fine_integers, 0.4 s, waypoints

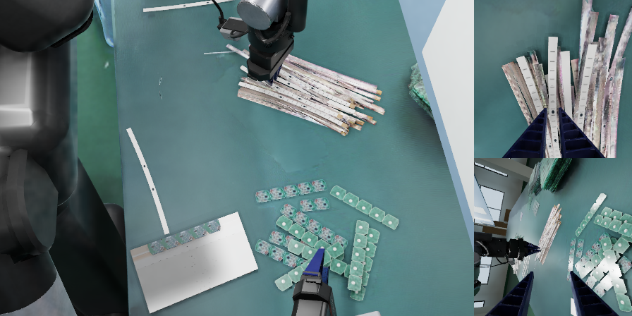R 411 -217 174, 41 85 -34, 17 -43 -89, 45. L 399 228 35, 3 3 -100, 65 76 4, 16. Camera 238 -471 1138, 5 43 -90, 99 -12 0
41125,-21717,17435,-19482,1044,-5351,4520,39931,22754,3512,10928,29303,576,1615

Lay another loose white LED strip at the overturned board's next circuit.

41134,-21700,17419,-19489,1042,-5362,4624,39746,22895,2229,10931,29342,593,1536
